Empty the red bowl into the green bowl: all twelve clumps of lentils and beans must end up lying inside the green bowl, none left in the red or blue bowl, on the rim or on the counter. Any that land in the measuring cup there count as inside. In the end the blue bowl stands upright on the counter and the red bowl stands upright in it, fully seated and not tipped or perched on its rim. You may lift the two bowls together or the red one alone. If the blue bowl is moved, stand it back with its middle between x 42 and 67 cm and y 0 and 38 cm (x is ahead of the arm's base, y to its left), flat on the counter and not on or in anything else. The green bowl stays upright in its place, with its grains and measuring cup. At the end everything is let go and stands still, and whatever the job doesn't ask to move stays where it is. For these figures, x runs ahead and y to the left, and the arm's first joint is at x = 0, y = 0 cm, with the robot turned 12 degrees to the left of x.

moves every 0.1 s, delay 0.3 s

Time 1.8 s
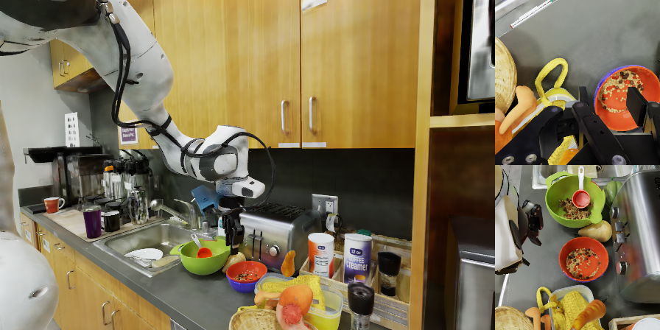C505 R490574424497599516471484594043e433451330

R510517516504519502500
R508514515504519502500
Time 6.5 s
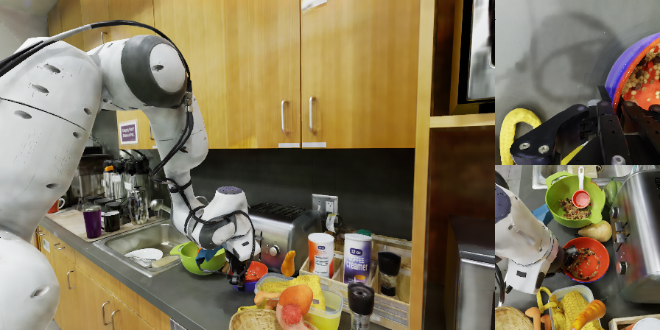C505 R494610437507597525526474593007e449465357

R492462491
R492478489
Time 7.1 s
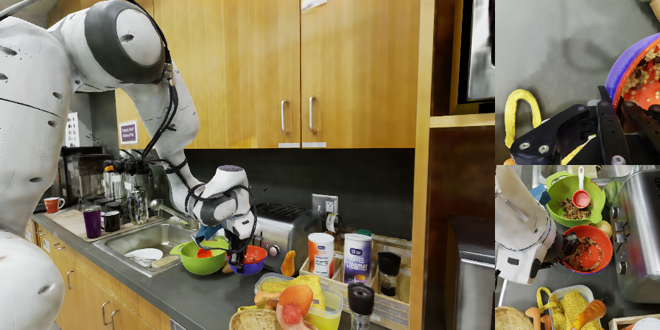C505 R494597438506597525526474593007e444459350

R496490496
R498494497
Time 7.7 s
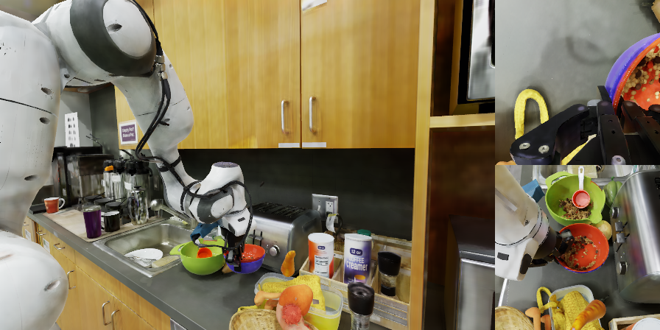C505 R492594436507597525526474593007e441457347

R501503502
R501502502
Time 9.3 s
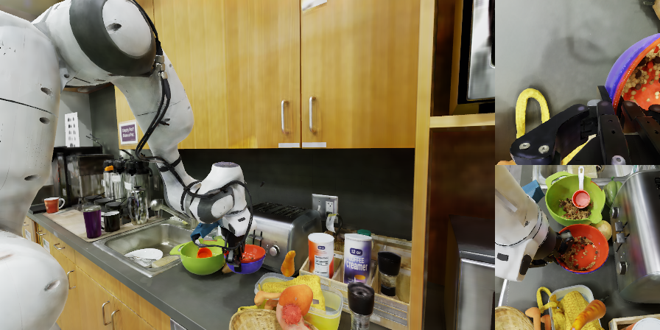C505 R493594436507597525527474593007e442457347

R502490499497496501494
R503480498493493502494
R505465497488488502494
R507453496485485503494
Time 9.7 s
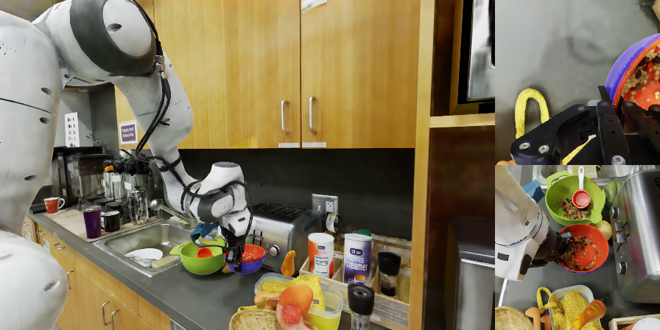C505 R492594436507597524526475593007e442457347

R504451497483483502494
R501456499482482502494
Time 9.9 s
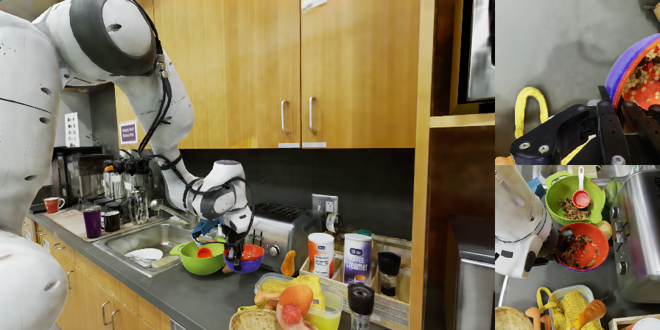C505 R492592436504598519521480596007e441457346

R493465505481481501494
R486473510481480500494
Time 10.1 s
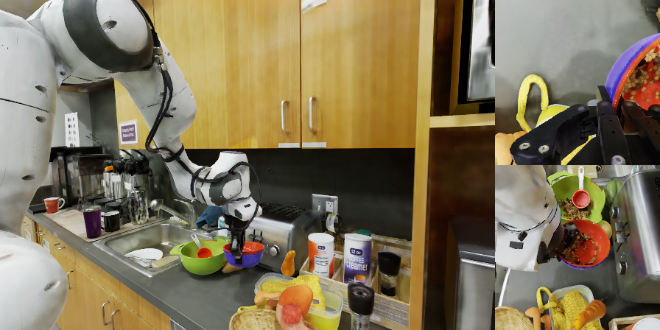C505 R494585436502599511513489598007e441456345

R479479516481480499494
R475483521480480499494
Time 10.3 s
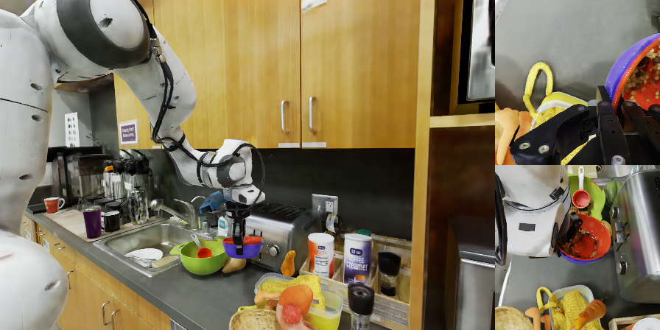C505 R493578436500600502504498600007e440456345

R476485524480480498494
R479485525480480497494
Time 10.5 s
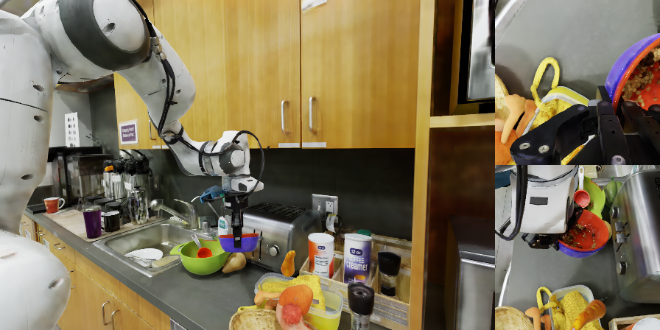C505 R490574437501600492494508600007e440457347

R486485524480480496494
R492485522480480495494
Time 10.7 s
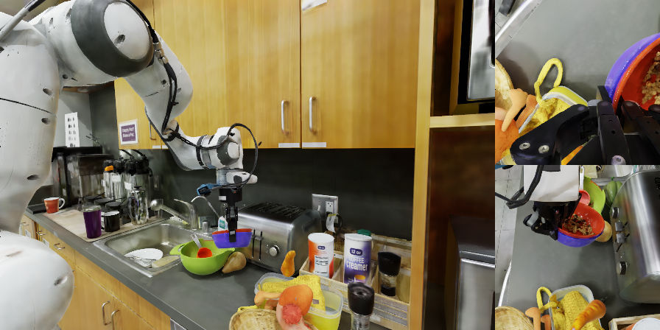C505 R486571440504598483485518597007e439458351

R496486520481480494494
R497488520481480494494
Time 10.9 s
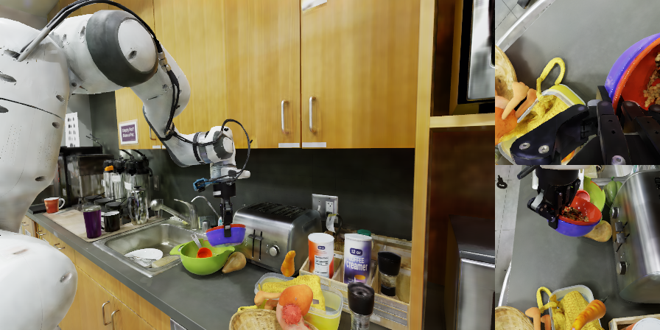C505 R483569443508596474476528593007e439461356

R496491520481480493494
R495492520481480492494
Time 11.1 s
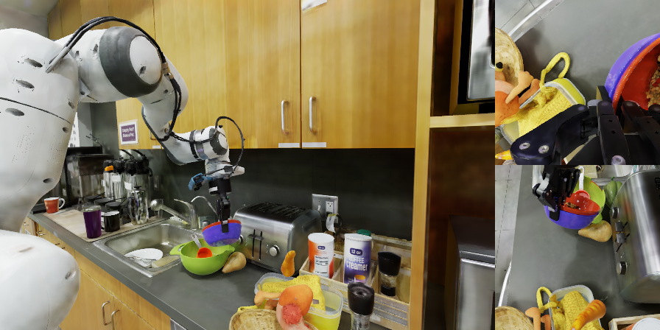C505 R482566446515593466468537587007e438464361

R494494522481481491494
R494495523481481490494
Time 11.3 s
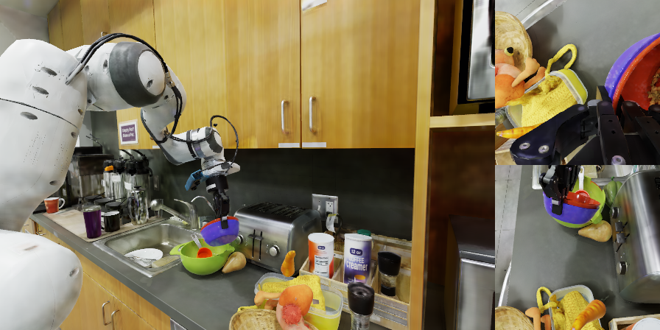C505 R481564448522589459462546580007e438467365

R494495525482481489494
R494496526482481489494
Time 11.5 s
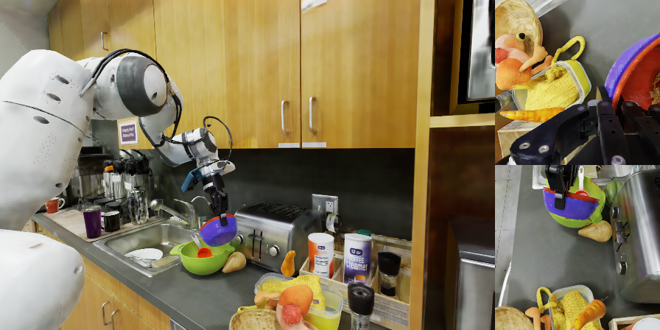C505 R480563450531583454457555571007e436471370

R494496527483482488494
R494495528483482487494
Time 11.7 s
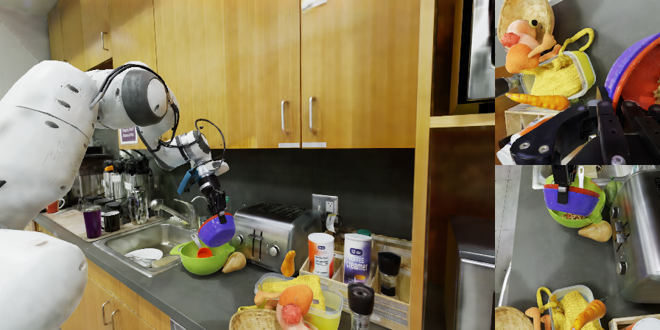C505 R479562454540577451454564562007e434475375

R494496528484482486494
R493496528485483486494
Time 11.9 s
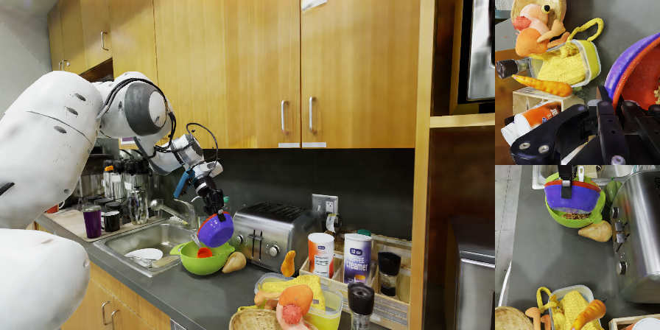C505 R479562457550570449453571552007e431479379

R491497526486483485494
R490497525486484485494
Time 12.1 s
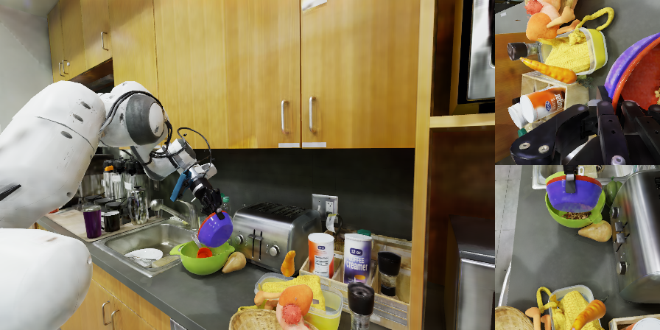C505 R478561461560562449455578543007e428484383

R489498523487484485494
R487498521487485484494
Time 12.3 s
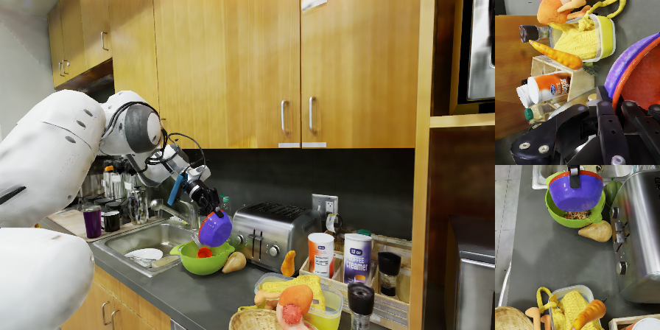C505 R477561465569554451458584534007e424488386

R486498518488486484494
R485498516489486484494
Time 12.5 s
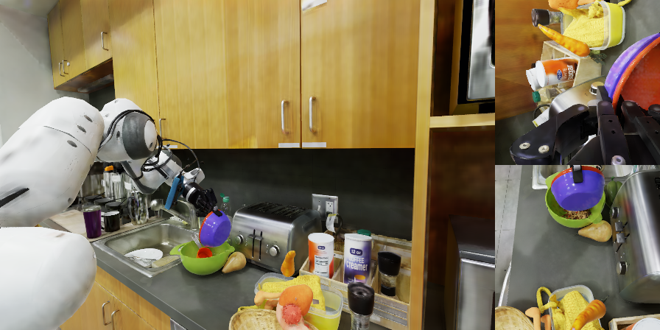C505 R475561469577546455462589526007e421491388

R484499514490487484494
R484499512490487484494
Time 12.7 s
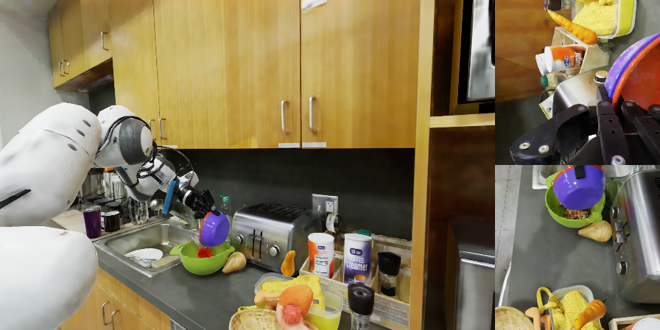C505 R473561472583537459468593519007e418494389

R483501508491487483494
R484501505491488484494
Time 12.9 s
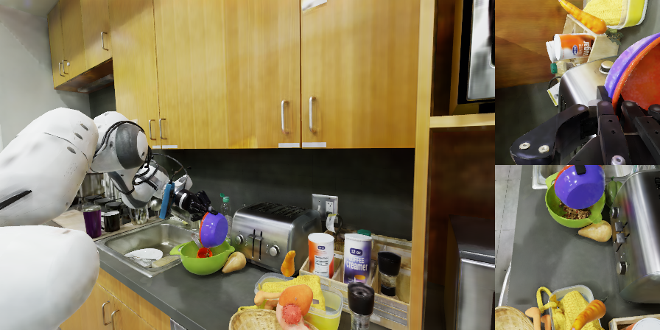C505 R470562475589529464475596514007e414497390

R489501501493491488494
R490500499495493489494
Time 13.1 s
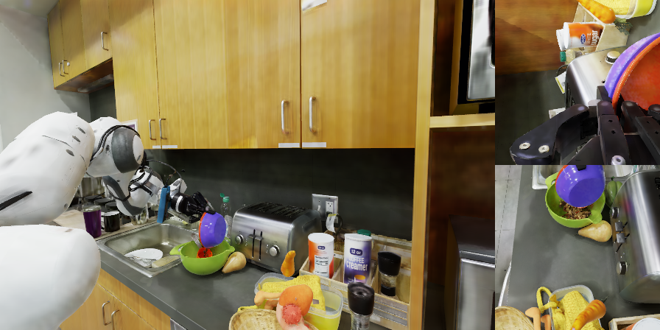C505 R468562477593520469482598509007e411499391

R493499498496494490494
R493500497496494490494
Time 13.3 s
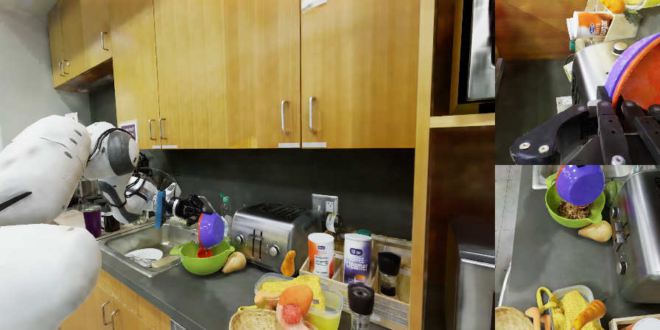C505 R465563479596513474488599505007e409501391

R492501496496494490494
R492502496497494490494
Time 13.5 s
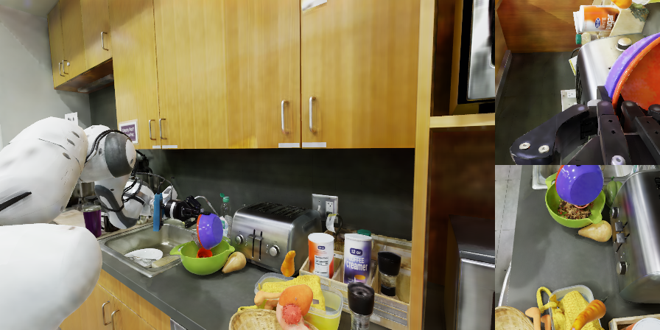C505 R464563479597509477492600503007e407502391

R491502495497495490494
R492501495497495491494
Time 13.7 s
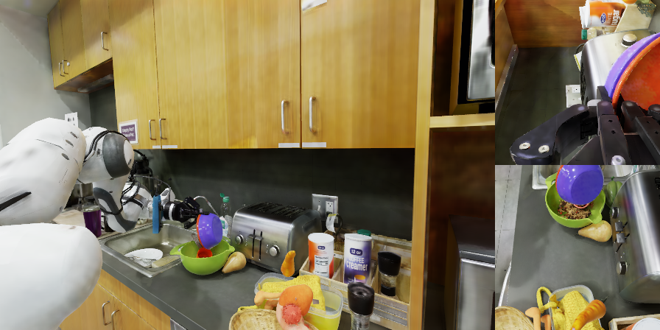C505 R463563480598505480496600502007e406502391

R495500495497497494494
R498499495498498496494
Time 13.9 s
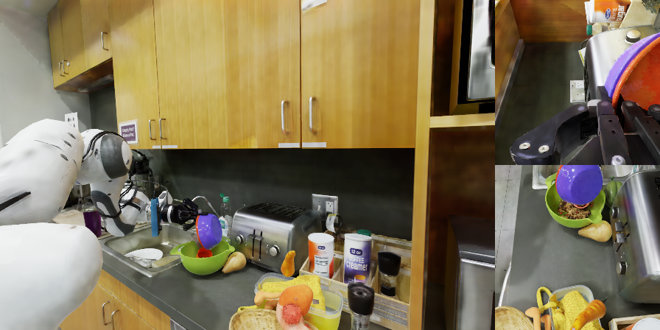C505 R462564480598500483500600501007e404503391

R500497494498499497494
R501497494
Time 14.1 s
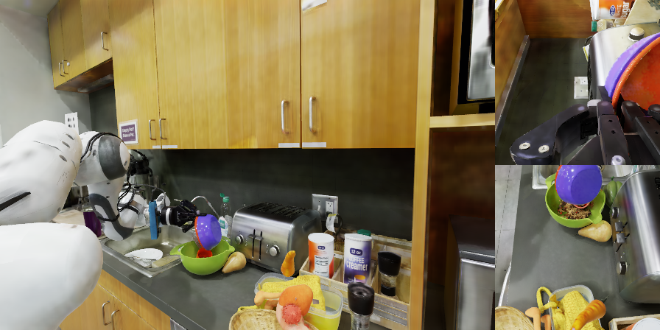C505 R460564480599497485503600500007e403503391

R500497494
R500498494
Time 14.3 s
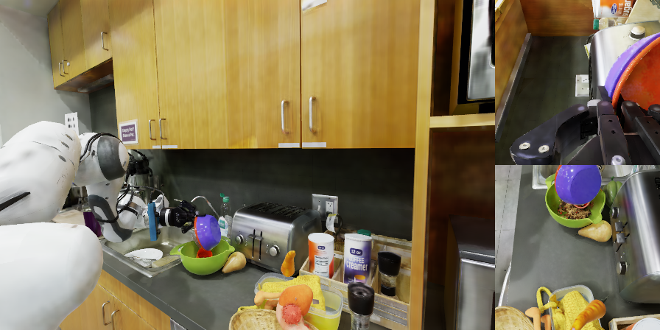C505 R460564480599497485503600500007e403504391

R499498495
R499498496
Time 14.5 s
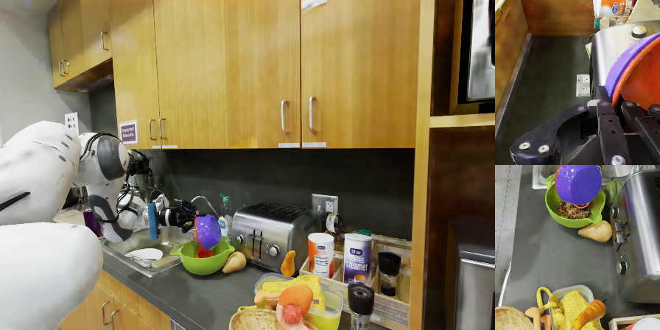C505 R461564480599496485504600500007e403504391

R500498497
R500497498
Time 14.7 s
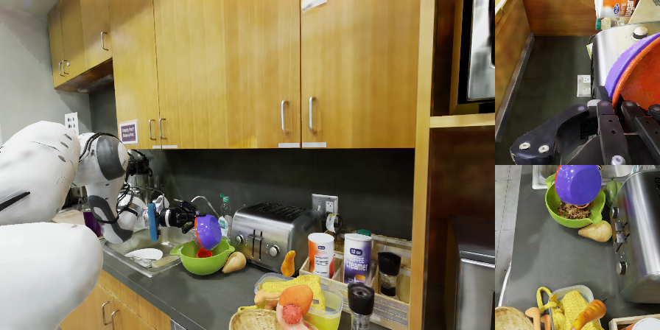C505 R460564480599495485505600499007e403504391

R501497499
R501498499
